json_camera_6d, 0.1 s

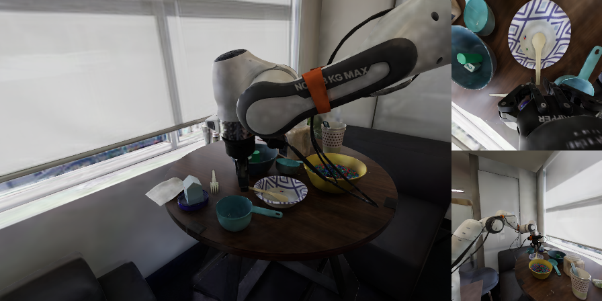R 51 95 648, 11 83 55, 1 55 -83, 28. Camera 406, -7 -92 -39
{"arm": {"position": [0.051, 0.095, 0.648], "rotation": [0.993, -0.101, -0.053, 0.012, 0.554, -0.832], "gripper": 0.028}}

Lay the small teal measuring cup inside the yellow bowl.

{"arm": {"position": [0.050, 0.062, 0.636], "rotation": [0.994, -0.099, -0.044, 0.017, 0.548, -0.836], "gripper": 0.028}}
